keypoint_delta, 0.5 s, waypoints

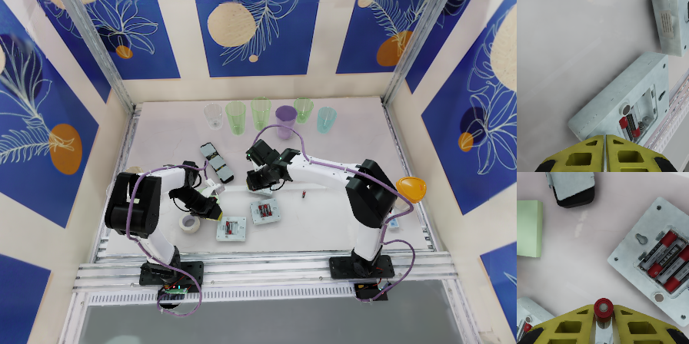R -26 874 477, -40 89 21, 86 29 42, 9. L -148 933 374, 61 75 -25, 69 -66 -30, 0. Camera 971, -1 86 52, 100 1 0

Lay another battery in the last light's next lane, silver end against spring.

R439518450538515415525510397 L498505499492506498491505498
